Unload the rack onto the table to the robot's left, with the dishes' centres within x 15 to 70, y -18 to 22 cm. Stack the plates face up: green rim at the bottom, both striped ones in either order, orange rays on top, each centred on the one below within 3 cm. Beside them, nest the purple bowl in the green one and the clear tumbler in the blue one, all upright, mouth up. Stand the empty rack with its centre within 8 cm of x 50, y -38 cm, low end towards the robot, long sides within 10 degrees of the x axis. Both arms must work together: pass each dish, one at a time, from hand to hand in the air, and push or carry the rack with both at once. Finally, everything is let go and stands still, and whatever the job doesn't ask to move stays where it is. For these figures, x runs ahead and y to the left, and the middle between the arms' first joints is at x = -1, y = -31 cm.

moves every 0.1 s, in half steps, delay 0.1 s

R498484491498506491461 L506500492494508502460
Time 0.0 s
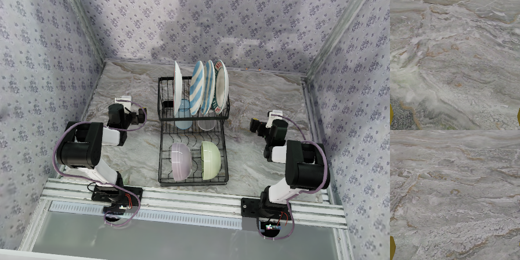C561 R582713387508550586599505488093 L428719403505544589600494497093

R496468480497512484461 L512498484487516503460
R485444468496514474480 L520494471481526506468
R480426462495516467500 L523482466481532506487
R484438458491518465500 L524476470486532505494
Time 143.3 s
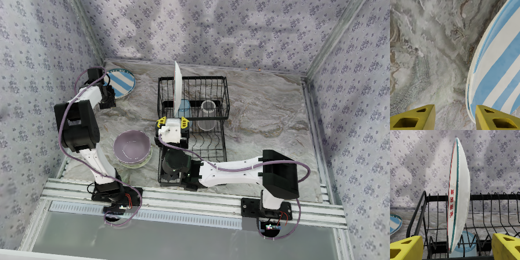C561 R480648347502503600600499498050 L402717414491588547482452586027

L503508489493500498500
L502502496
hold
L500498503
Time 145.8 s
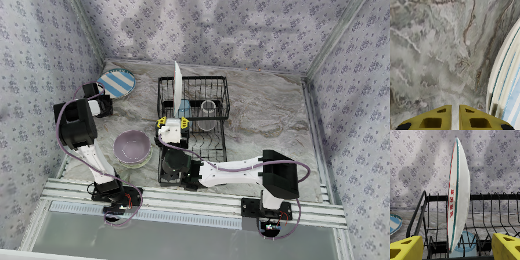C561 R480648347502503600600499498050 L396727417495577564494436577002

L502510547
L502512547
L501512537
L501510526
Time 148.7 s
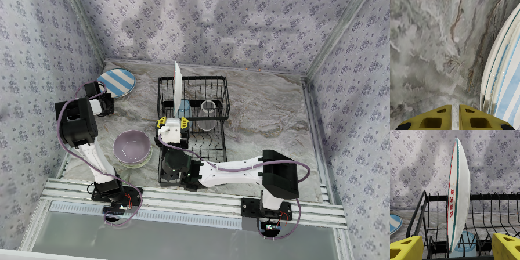C561 R480648347502503600600499498050 L398727419495575566496434575002

R505498554499518499500 L514432458503502497540
R512496562500522500500 L527426452505506493540
R514496557500522500500 L537440448502510490540
R513494550500520503500 L548456446502512485526
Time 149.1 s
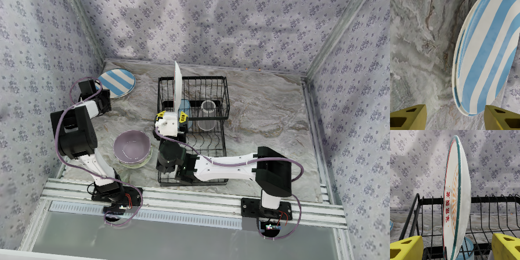C561 R479649355510503599599496490050 L400712414497569572497428569051

R517488546501520504500 L555464448505516482516
R519486545501518507500 L561464448507516481500
R518488532501514507500 L546478464504512483500
R518490529500514506500 L546472467507512483500
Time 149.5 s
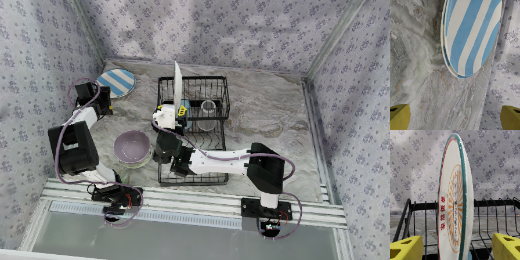C561 R480649361516503599599496484050 L407702407506563577498422563066

R517492531501514504500 L552468465508514482500
R516494539500516503500 L561458457513516478500
R515498532500514503500 L563446457517518477500
R514494519501512504500 L563444457517518477500
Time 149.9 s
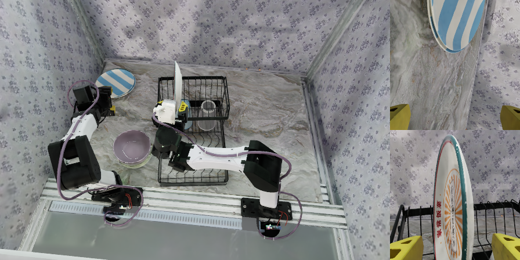C561 R480649365519503598598496481050 L412696402513556582497418557066

R514492509501508504500 L563448457517518477500
R514492506500508506500 L562448455517520477500
R514492506500508506500 L561446454518520478500
R514492506500508506500 L559444458518520478500
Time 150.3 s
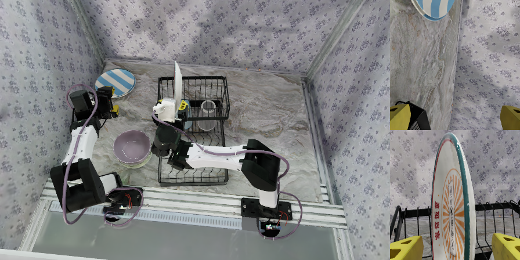C561 R480649366521503598598495479050 L420685395524544587495411546066

R512492505501506504500 L558444457520522480500
R510496505 L558442457520522480500
R505496503 L556442455521522481500
R501498501500500503460 L555438454521524481500
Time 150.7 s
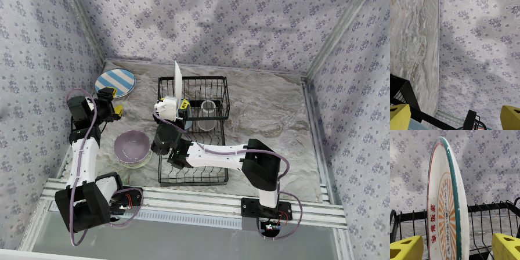C561 R482648366524503597597497477050 L428674386535529589492406534066

R500500500500500500460 L554436452522524483500
R500500500500500500469 L552438451522524483500
R499500501500498500489 L550440448521524484500
R493498501501496501493 L549440443521524484500
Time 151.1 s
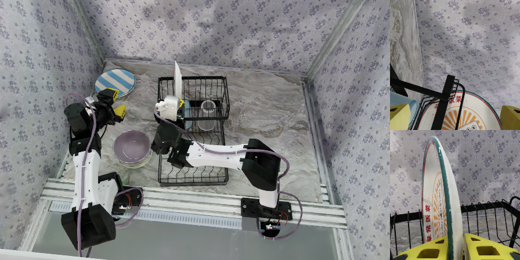C561 R483648367526504597597497474008 L434664378544515588489403522066

R492500500501494501493 L547438442519524486500
R492498500501494501493 L533460462512518489500
R496472501 L537452451515522490500
R499444501 L543442435518526487500
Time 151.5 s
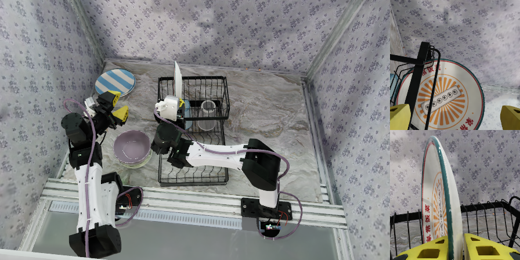C561 R483648367526504596596496474008 L440654368553502585487401510066

R503408500501494501493 L552428411526530487500
R506374498504492507494 L558416397530530489500
R510352494508492515495 L553432434522524491500
R518340490510490520495 L550454475508518491500
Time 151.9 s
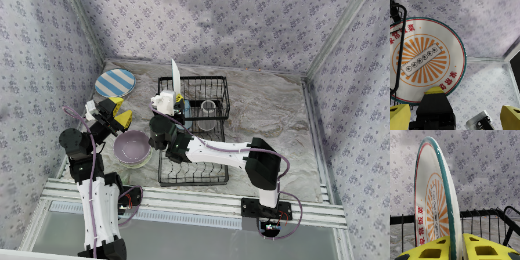C561 R482641369529505596595486472006 L450642351565485574485401493066

R521354487510490523495 L537468502500510492500
R523352496513484526495 L510470515499496493500
R530348500514482531495 L490480525497486497500
R534368499512484529495 L486486526496486498500
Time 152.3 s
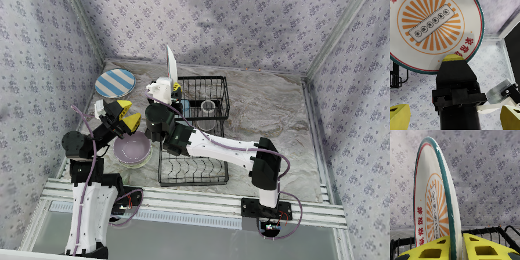C561 R480629370523504597597489478006 L456640349571482568482402492066

R542378511513480539495 L489488521496490498500
R546390521513474545495 L491488516496492498500
R542396527510466553495 L494486514496492498500
R541396522508462557495 L494490511496494498500
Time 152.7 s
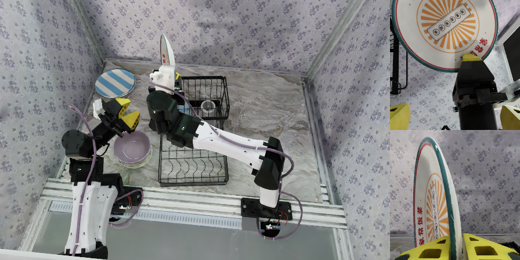C561 R481623375511506599599497489006 L455639351569482570482402493066

R539396514504460561495 L497496508
R538396504501460564495 L498502504
R539398495496462565495
R540400488493464565495
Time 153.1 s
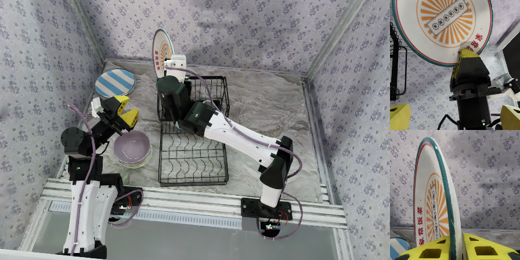C561 R482623381493514599599510505006 L454638352567483572481402494066

R541400480491468565495 L501496499
R541398474489470566495 L501496499
R540394467489474566495
R541390461489476566495
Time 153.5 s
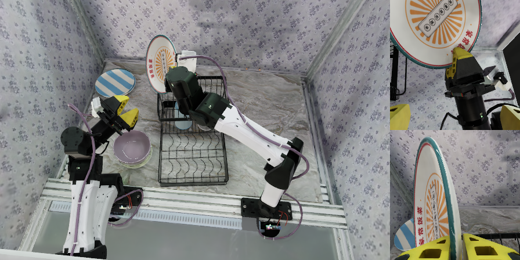C561 R484627382472532591594528519006 L454638352567483572481402494066

R539386457488478564495
R538382455488480564495
R535376455492484563495
R531372456498488558495
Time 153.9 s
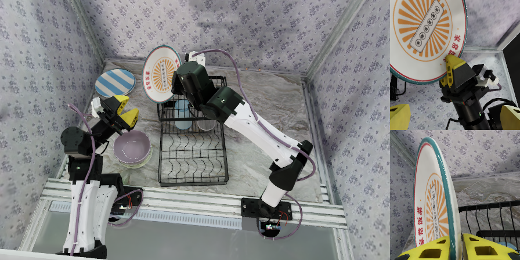C561 R486631380460545580588543519006 L454638352567483572481402494066

R528370459505492554495
R525366467511494552495
R526364472514496549495
R527360482521500545495
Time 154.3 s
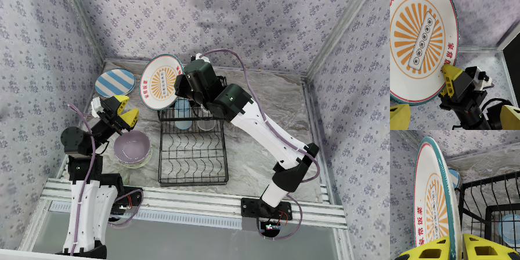C561 R488634375451554569582555516006 L454638352567483572481402494066

R525356489527502540495
R523352493532504539495
R523350496535506539495
R523352498536506538495
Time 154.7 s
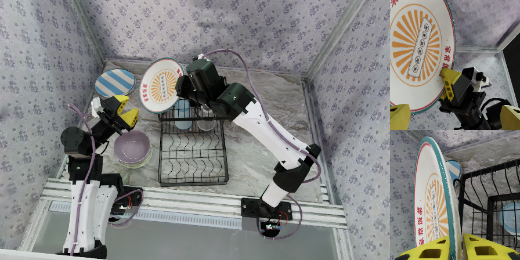C561 R488634374449556566581557514006 L454638352567483572481402494066

R523354498536506538495
R522360494532504539495
R516380491523502538495
R504410499518500532495
